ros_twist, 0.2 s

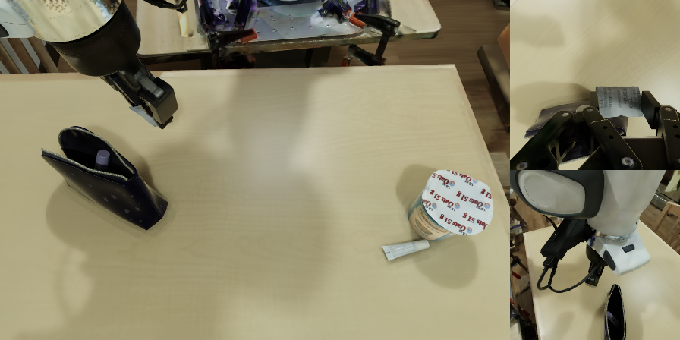R 441 -259 185, -10 11 -99, 72 69 1, 48. Camera 731 -159 550, -46 6 -89, 11 99 0

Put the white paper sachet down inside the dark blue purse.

twist: {linear: {x: -0.013, y: -0.245, z: 0.011}, angular: {x: -0.22, y: -0.27, z: 0.54}}
gripper: {position: 0.008}
